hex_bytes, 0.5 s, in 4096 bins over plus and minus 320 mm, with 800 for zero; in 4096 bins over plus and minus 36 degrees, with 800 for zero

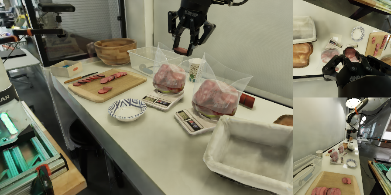R 102 140 563, -18 97 15, -74 -24 63, 47. Camera 416, -2 47 88, 100 3 0

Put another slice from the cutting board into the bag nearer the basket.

64D6207CA7F37FA80AEE3
